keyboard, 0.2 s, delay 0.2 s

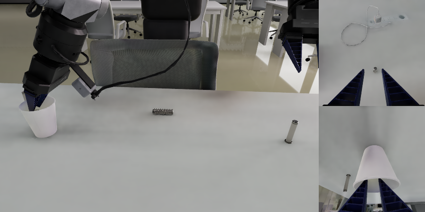R -300 264 468, -45 89 5, -12 0 -99, 25. L 318 161 447, -20 62 -76, -96 0 26, 39. Camera 334, 0 49 87, 100 0 0

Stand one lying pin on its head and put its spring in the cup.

R> r29 z2
